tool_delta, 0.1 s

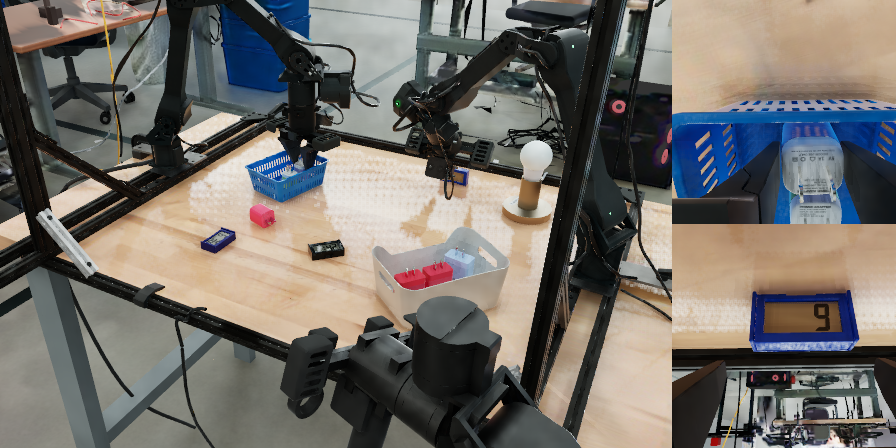R 258 589 1284, 35 72 61, -87 1 49, 79. L -74 606 1299, -1 100 -1, 72 0 -69, 30. Camera 647, 0 50 86, 100 0 0

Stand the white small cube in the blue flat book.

R500500500500500500501 L500500506500500500485
